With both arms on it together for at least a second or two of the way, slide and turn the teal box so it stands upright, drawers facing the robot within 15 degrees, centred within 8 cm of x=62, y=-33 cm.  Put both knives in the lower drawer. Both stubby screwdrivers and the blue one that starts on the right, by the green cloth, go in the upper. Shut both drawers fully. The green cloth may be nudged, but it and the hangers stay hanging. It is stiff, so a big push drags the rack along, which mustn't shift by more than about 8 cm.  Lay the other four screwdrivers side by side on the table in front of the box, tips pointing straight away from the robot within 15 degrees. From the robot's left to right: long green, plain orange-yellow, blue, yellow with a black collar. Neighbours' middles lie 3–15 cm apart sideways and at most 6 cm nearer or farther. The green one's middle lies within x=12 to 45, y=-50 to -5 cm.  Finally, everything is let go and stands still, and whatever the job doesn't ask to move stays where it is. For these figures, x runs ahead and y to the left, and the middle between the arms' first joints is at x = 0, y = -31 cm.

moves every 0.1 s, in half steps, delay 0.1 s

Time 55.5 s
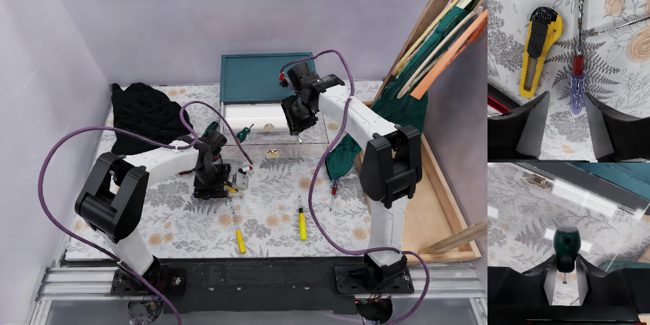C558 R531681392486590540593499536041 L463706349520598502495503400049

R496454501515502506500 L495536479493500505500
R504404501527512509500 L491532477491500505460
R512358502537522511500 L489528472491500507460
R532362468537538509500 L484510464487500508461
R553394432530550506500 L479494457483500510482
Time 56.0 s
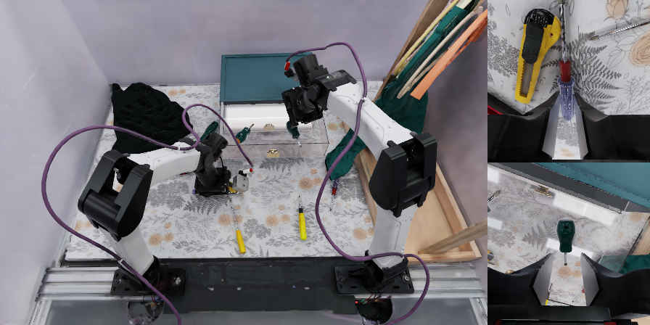C558 R533663391484582555596499529042 L463708349519598501495502400018

R567450400522558505500 L476462453482492512482
R571488388518562504500 L472430448480482514482
R568534392518562504505 L501386474497450508490
R565562399517562506505 L529356498512424502490
R562596407518558504505 L574396473512402504490
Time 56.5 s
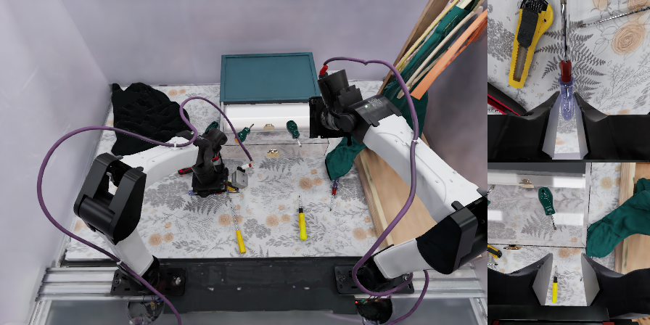C558 R547657366501575567600500499047 L463696347517599502510500401018

R561614415518556504500 L603452439501390504490
R557626419514548502500 L615504406489392507490
R553630420512540500500 L614524400485392508490
R540608437508530497500 L596520426491404509490
R528588451505520495500 L582512444495416509490
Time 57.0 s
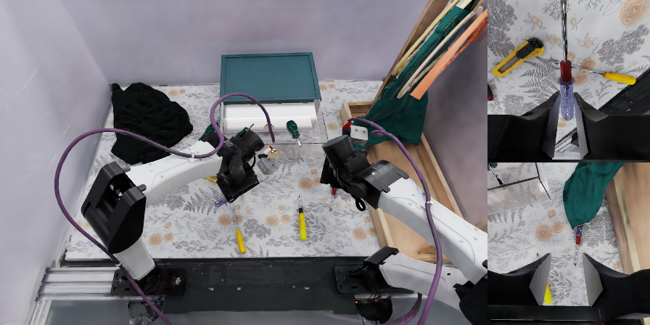C558 R558680344516573567597500476048 L487690334514599509558499419018

R517550480505514495500 L555508461497438508490
R510528497505510495500 L536508470497456506490
R507514505503508494500 L512510481499472506490
R505512507503508494500 L499508490499482508490
R506514503501506494500 L492506497501490508490
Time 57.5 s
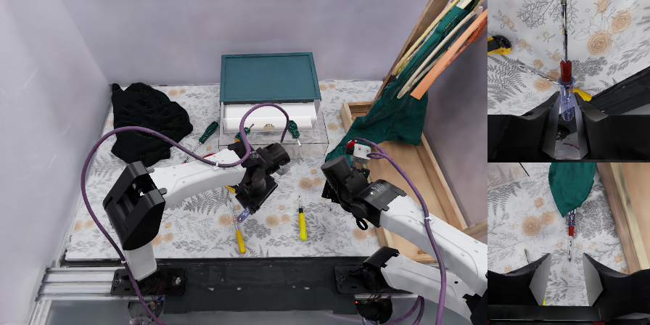C558 R559685341518571568596501472048 L496691329512599510577497436018

R506514503501506494500 L492506499501494508490
R506514501499504494500 L490506499501498508490
R506514501499502494500 L490506497501498508490
R504508499 L492504497501500506490
R502504500 L494502497
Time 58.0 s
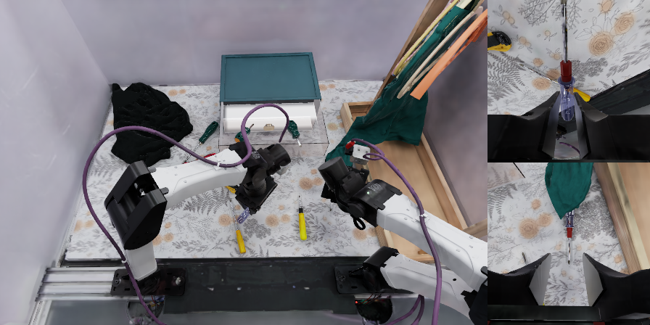C558 R560686342522571567595499470048 L496692329509599510579499438018

hold
hold
hold
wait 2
R485510524507494507500
R469520551514486514500
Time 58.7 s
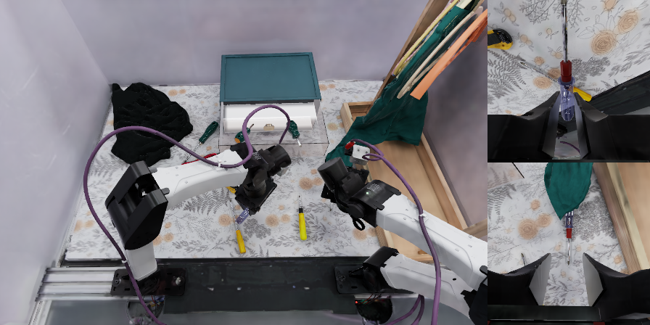C558 R559687342522570568595499470048 L495692329508599511578501438018

R483554552511488511500
R500576548503490506500
R508570545499492504500
R504552547501492504500
R498532548503494506500
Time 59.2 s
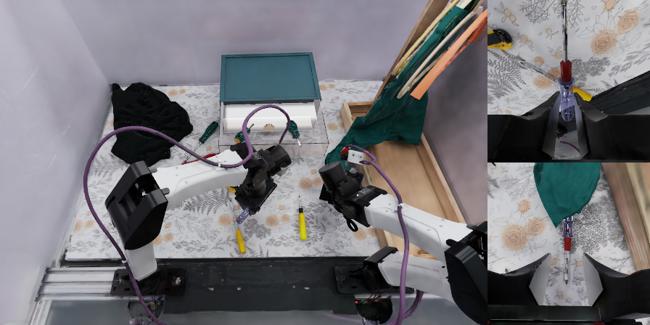C558 R563702348522571567596497471048 L495692329508599511578501438018

R499528542503494504500
R498520532501494504500
R497514524501494504500
R495506522503496506500
R495506520503496506500
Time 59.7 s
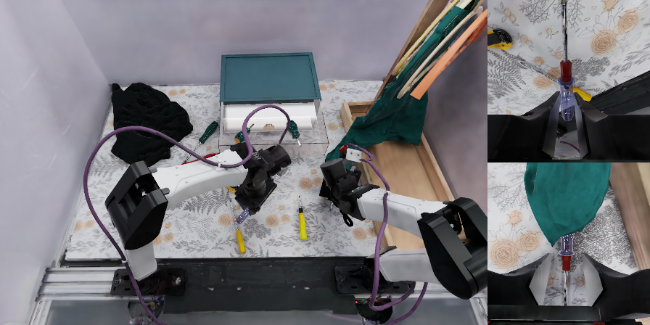C558 R564706353522571567596498471048 L495692329508599511578501438018

R496512512499496504500
R497516506498496504500
R499522494492494501460
R502526484488496500460
R509516477486502500462
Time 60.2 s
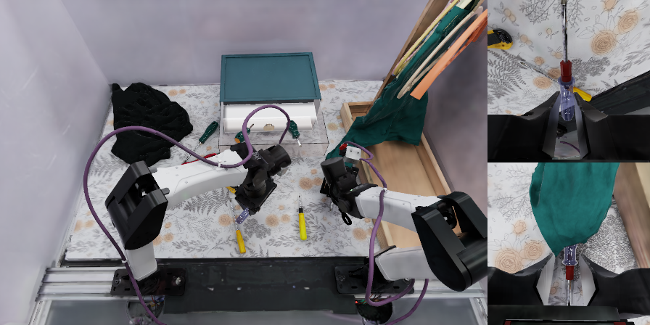C558 R564706356523568570595499470021 L495692329508599511578501438018

R511506473486508502479
R519512434482514498479
R524518392479518491479
R523518354476514485490
R524518330472508480490
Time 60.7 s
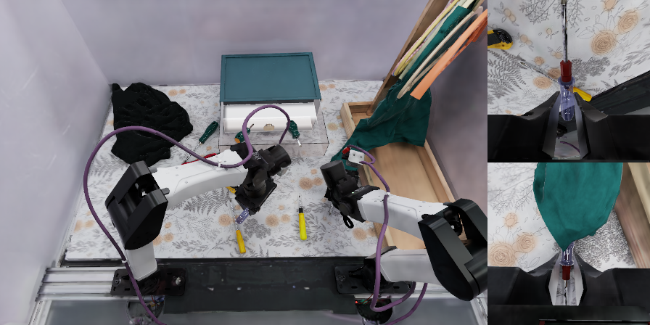C558 R564706347526570566594497466021 L495692329508599511578501438018

R496472360478492483490
R469424399483480488490
R453374454485474494490
R443332501488474502490
R456326529484474502490
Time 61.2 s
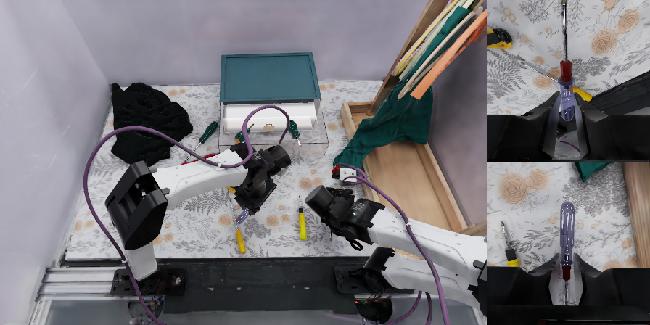C558 R553691333517573566598494481021 L495692328508599511578501438018

R466342532476468497490
R462352542475458493490 L500500500500488500490
R447352550476446495490 L500500500500478500490
R426360575484434500490 L512498498502452500490
R411368598491424505490 L525496497502428500490
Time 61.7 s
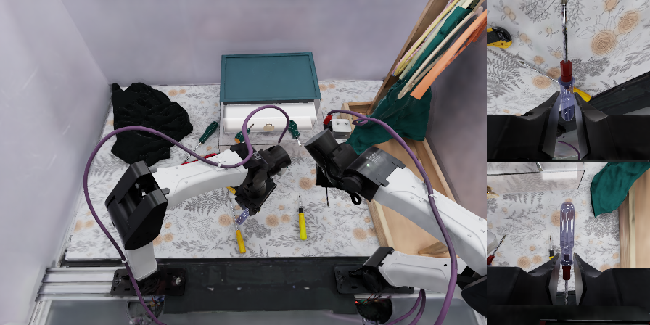C558 R543660346504577564600495500021 L496692328508599511582500443018

R402398623497418506490 L545498492506406501490
R391426639503412506490 L564498490506392503490
R386454651509410507490 L613502496509406493490
R380460662519410510490 L653508501512422483490
R388476663526424515490 L631548503512448487490
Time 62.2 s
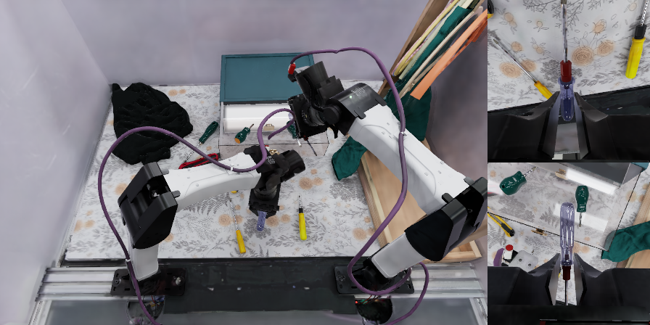C558 R526650375478579557591496541021 L511691325505599516599497487018

R399490658530436516490 L593588500507464493490
R437526597517454512490 L534602504504476502490
R466548542505468507490 L505598509503482506490
R485524508503478506490 L495574511503488506490
R488498500505484509490 L494554513503490506490
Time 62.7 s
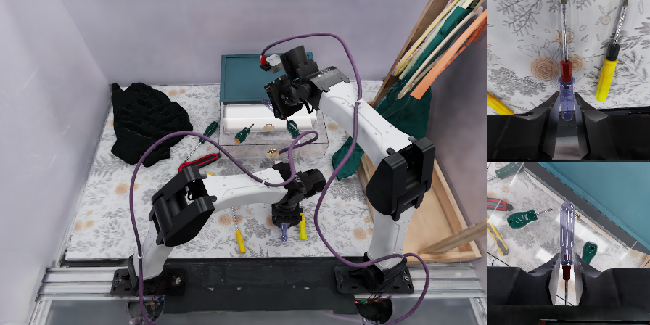C558 R516662391465578552580496560021 L519705322503599516600497499018

R487472506509488511490 L487536508503492510516
R487462510511490511490 L471528502500494516516
R489464507509492511490 L500474514506514501515
R489466507509492511490 L531422526512532485500
R491466507509494511490 L512398546522560471500
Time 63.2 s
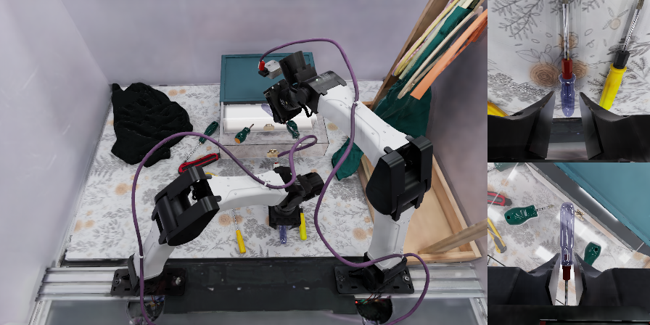C558 R515663392462577551578496563021 L519706322503599517600498496033

R495468505507496509490 L490378561530582453500
R498472502505498505490 L429400564536602452500
R498476500506498503490 L388434570544610455500
R498480500 L371470566551616460505
R498486500 L370486558557618463505
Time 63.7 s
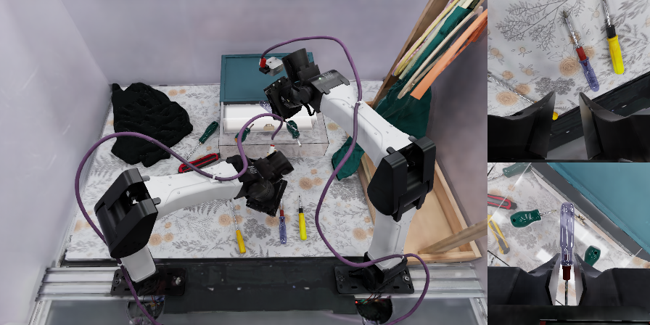C558 R515660392459575552577497564021 L501691329534592522583482447034

R500494502 L371486566557600467506
R500498502 L367480580557580467500
L384478588546554474500
L394482585535536480500
L432486574526526489500
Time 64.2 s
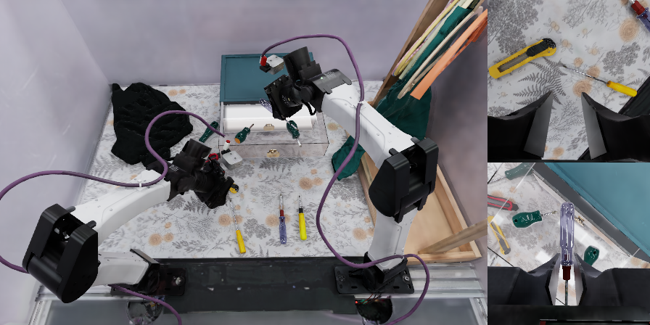C558 R515658392458574553577497564021 L470690343554580528558489420040

L454490563521518493500
L483494540513514494500
L498492528509510493500
L509488521507508493500
L510488519505506493500
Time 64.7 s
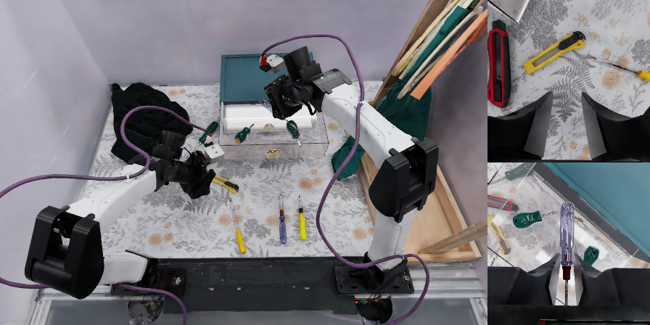C558 R515658392458574553577497564021 L463691348556578530554494416040

L510488519505506493500
L510488519505504493500
L508488519505502495500
L508490517504502497500
L505492511
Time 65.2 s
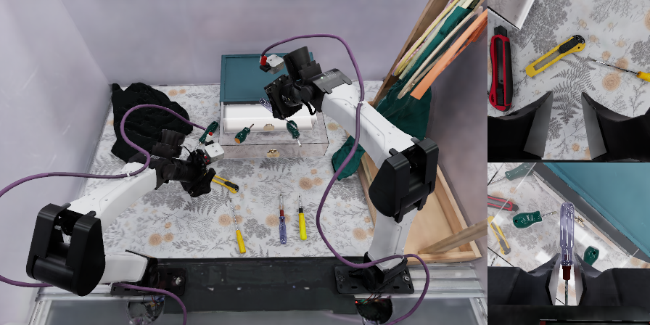C558 R515658392458574553577497564021 L464690349558576530552494415040

L501496506
hold
hold
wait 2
R492532501496484498490 L474506499494508513500
R488562500495468495490 L450512500489516527500
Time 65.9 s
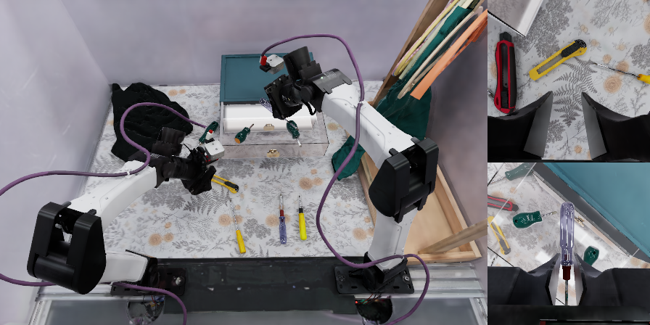C558 R515658392458574553576497565021 L464689351559575530551495414040

R491600507491466493490 L418510528485518538505
R498640512483468490490 L397510545480516544505
R510654503479480489490 L391506567482512544505
R515644490477488489490 L394500573483508540500
R512604481483492494490 L420502554486508530500
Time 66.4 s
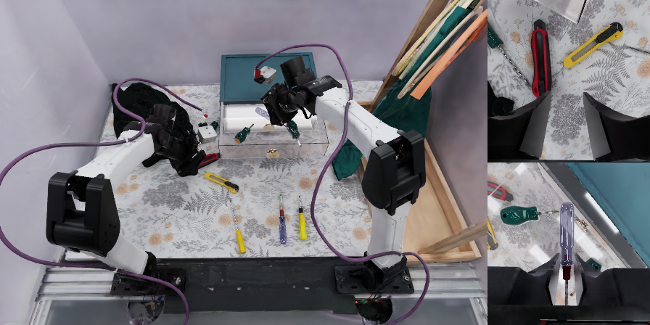C558 R514675394455578543565496575021 L450687368546585525546501411045

R506566483488494498490 L443504535487506523500
R506548483488496498516 L466510500486506514500
R511546477484498498516 L480510481487504510500
R517494474488502498515 L485512472487502508500
R520442470492506501500 L487510472489500509500
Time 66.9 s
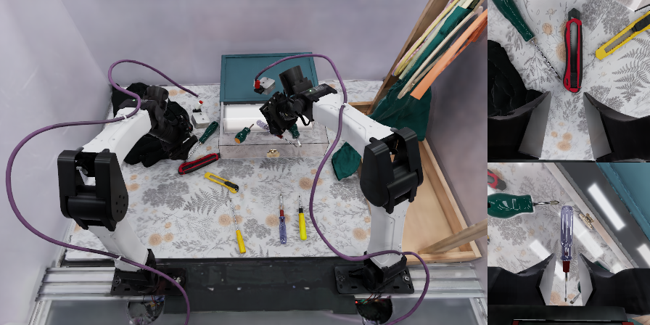C558 R514678393454579542564496577035 L444686375542588523543503410045

R533380494508536503500 L487510476489500509500
R544320520527566508500 L489510478491498509500
R542326485537596513505 L490508481491498507500
R532368436536612517505 L494506485493498505500
R514420391535618529509 L497504490
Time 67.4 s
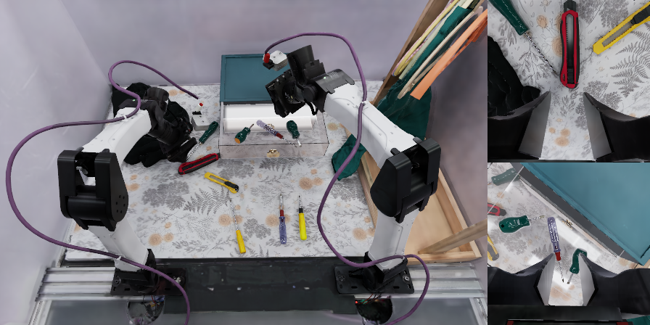C558 R519650393468566567585489551040 L442687373539590520543501410045

R501448383541620540505 L499504494
R478492390542596548511 L502502498
R461524392542574552508
R471608424528546532514
R485670456512530514508
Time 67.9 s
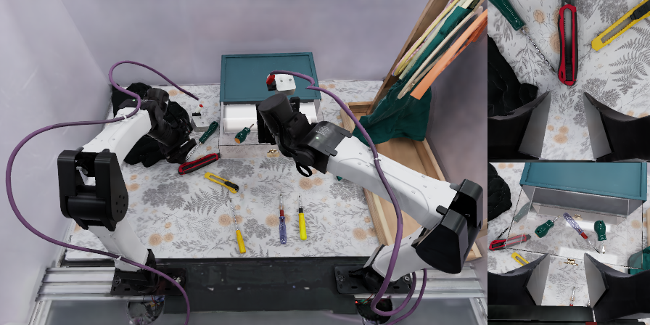C558 R508648365486545588599504513054 L442687373538591519544501410045

R511692505499520496509
R530688534492514487500
R517614571495508491500
R511552600500506500500
R505516618502504500500
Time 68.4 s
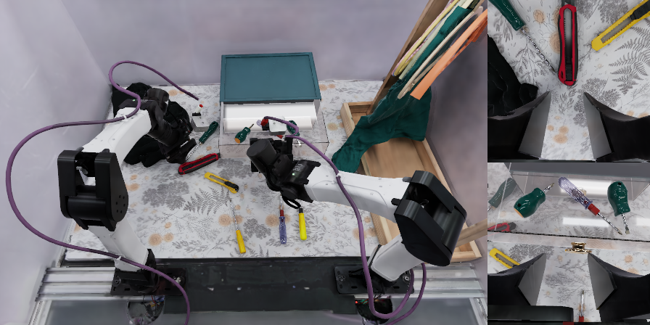C558 R510677370495548587600499506063 L442687373538591519544501410045

R500504627
R498510623500500498500
R505518622
R510526610495500493500
R513530602491500491500
